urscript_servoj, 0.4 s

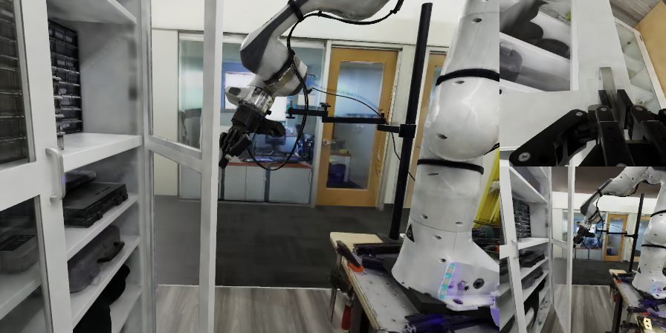R joints -30 -7 2 -142 49 138 -100, 482 -162 204, 42 34 -84, -59 81 3, 14. Camera 383 568 346, 3 -98 -20, -100 -4 5
servoj([-0.5199, -0.1281, 0.0267, -2.4762, 0.8543, 2.4032, -1.7512])
rq_move(215)

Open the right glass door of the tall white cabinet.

servoj([-0.5815, -0.1575, -0.0476, -2.4981, 0.7983, 2.3372, -1.8857])
rq_move(255)
